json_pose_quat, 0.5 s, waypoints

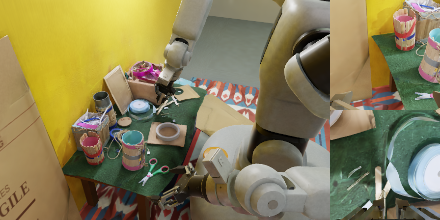R 484 -183 43, 30 -16 -94, 95 -6 31, 14. L 303 323 171, 80 -22 -56, -27 -96 1, 102. Camera 136 758 789, 26 -74 -62, -95 -33 0
{"right": {"position": [0.484, -0.183, 0.043], "rotation": [0.164, 0.727, 0.665, 0.056], "gripper": 0.014}, "left": {"position": [0.303, 0.323, 0.171], "rotation": [0.066, 0.875, -0.116, 0.465], "gripper": 0.102}}

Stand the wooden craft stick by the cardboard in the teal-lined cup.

{"right": {"position": [0.485, -0.190, 0.018], "rotation": [0.163, 0.726, 0.666, 0.054], "gripper": 0.013}}
